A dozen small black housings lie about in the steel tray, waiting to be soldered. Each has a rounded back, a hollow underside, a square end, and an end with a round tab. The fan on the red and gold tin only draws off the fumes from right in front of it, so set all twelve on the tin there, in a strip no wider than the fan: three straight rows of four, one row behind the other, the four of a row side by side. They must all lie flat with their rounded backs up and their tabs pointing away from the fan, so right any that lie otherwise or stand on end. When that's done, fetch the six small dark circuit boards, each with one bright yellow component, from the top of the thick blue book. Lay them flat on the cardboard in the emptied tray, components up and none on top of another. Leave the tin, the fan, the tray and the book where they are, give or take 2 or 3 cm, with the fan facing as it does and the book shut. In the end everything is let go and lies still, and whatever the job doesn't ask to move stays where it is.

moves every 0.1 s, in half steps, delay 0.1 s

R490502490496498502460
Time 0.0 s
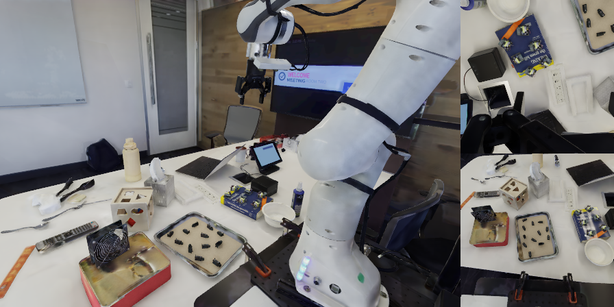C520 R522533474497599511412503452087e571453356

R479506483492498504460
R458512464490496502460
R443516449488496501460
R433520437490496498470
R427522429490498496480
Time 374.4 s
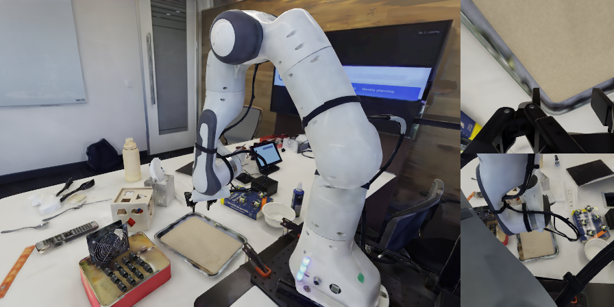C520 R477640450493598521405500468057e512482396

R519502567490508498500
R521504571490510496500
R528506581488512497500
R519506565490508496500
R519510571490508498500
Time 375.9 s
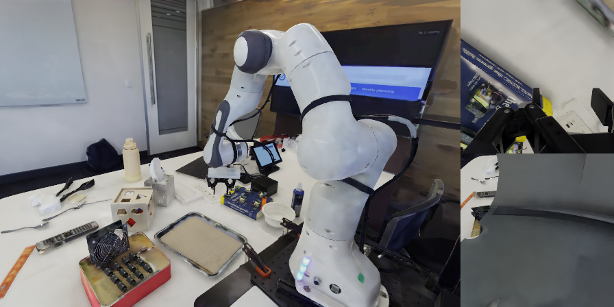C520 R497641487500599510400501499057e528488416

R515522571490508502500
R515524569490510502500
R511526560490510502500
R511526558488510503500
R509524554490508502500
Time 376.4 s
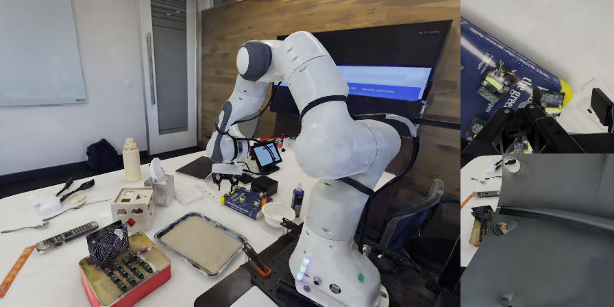C520 R502643498501600507400501509057e530493421

R506522546490506504500
R502522540490506504500
R500520532490508504500
R499520530492508504500
R499518528492508502500
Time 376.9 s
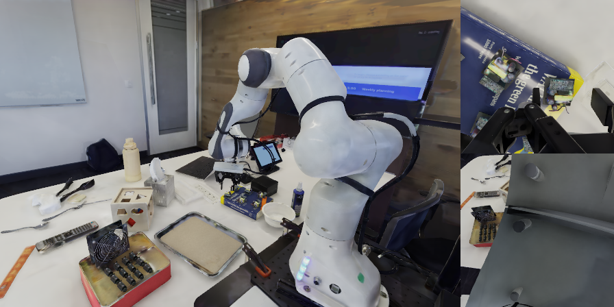C520 R504645504501600504401500515057e532497424

R499518526492508502500
R501518526490510502500
R501516522492508502500
R499514518494506502500
R499512514494504502500
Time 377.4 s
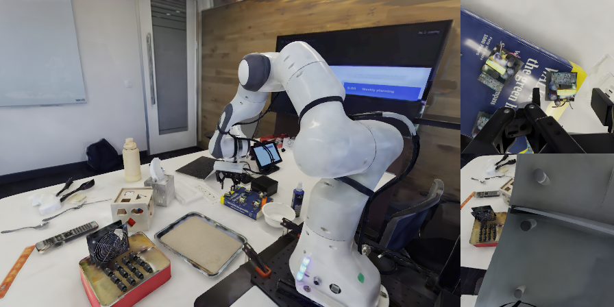C520 R505646506501600502402500519057e532500426

R496510510494502502500
R496508510494502502500
R496508510
R496508508
R496506506
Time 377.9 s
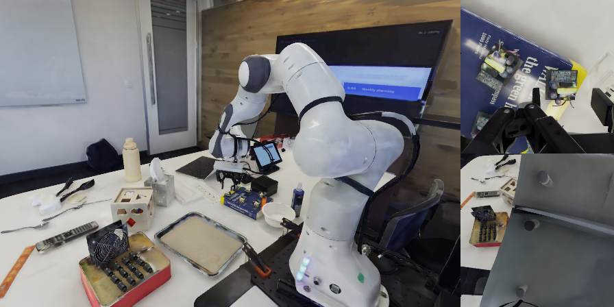C520 R505647507500600500402500520057e532501427

R498504504
hold
hold
hold
hold
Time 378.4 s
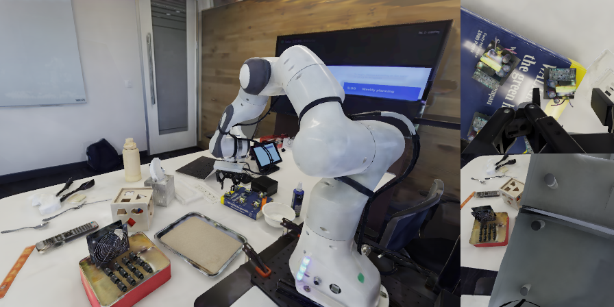C520 R504648508499600499402500520057e533503428

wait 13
R502510504500502500500
R502520508500506500500
R500522510500506500500
R500530510500506500500
R501534512502506500500
R499536514502506500500
R497532516502506500500
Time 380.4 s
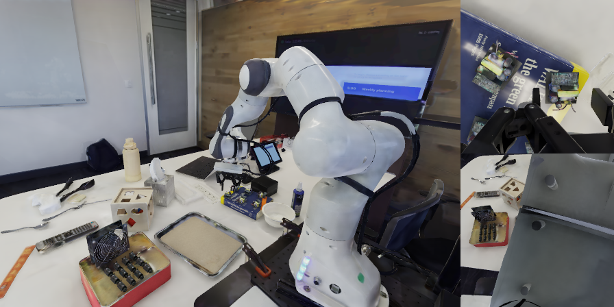C520 R505650507500600498402500520057e533503428

R495528518504506500500
R495526520504506502500
R497524518504506502500
R497524518504506502500
R497524516504506502500
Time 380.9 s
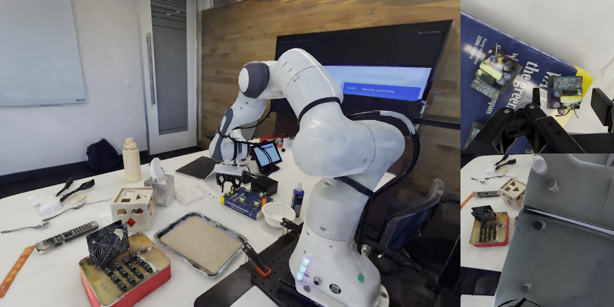C520 R505652506500600498402501520057e533505429

R497524516504506502500
R497522516504506502500
R497522518506506502500
R495520518506506502500
R495518518506506502500
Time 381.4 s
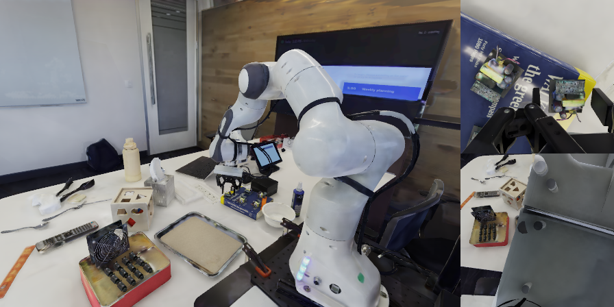C520 R505653506500600498402501520057e533506429

R495518518504506502500
R495516518504506502500
R497514516504506502500
R497512512
R498508508
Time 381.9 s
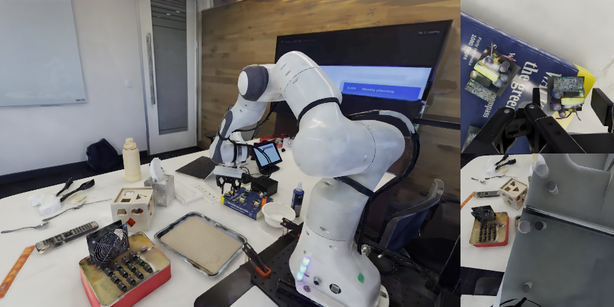C520 R505655508500600499402500522057e532508429

R498502504
hold
R500496500
R500496498
R502496496
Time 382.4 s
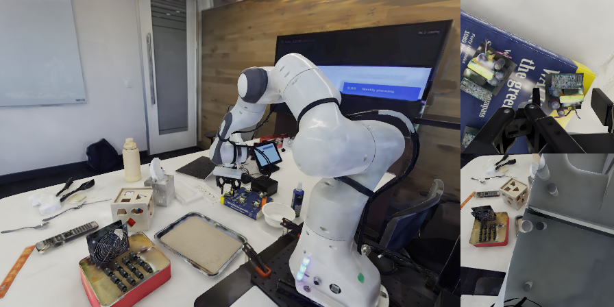C520 R505656509499600500403499523057e532509430

R502498496
R502498496
R502498496
R502498496
R502498496
R502498496
R502498496
R502498496
R500498496
R500498496
R500498496
R500498496
R502498496
R502498496500500500460
R502496496500500500460
R500496498500500500460
R500496498500500500460
R500496500500500500466
